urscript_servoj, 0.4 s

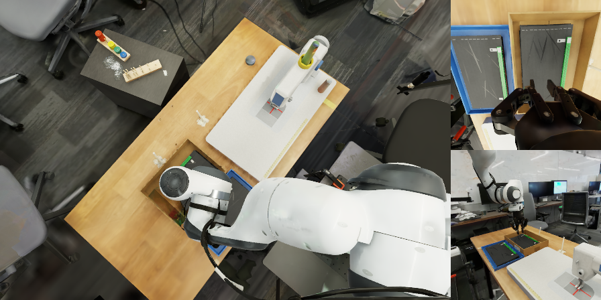R joints 26 36 0 -108 -1 146 119, 577 283 108, 4 1 -100, 100 -3 4, 35. Camera 454 226 1007, 12 -14 -98, -76 -65 0
servoj([0.4602, 0.6312, -0.0040, -1.8901, -0.0256, 2.5560, 2.0786])
rq_move(153)

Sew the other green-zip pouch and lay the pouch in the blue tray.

servoj([0.4275, 0.8672, -0.0045, -1.5054, -0.0294, 2.3885, 2.0157])
rq_move(151)
